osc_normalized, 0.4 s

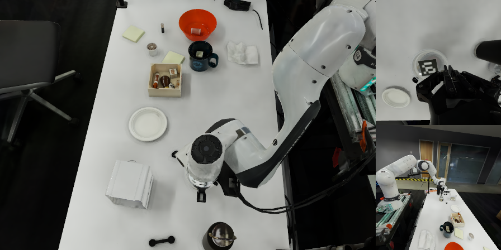R 601 356 86, -1 0 -100, 13 99 0, 11. Camera 659 591 1012, -3 -45 -89, -100 6 0

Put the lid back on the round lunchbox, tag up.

[0.010, 0.007, 0.003, 0.001, -0.007, -0.002, 0.94]
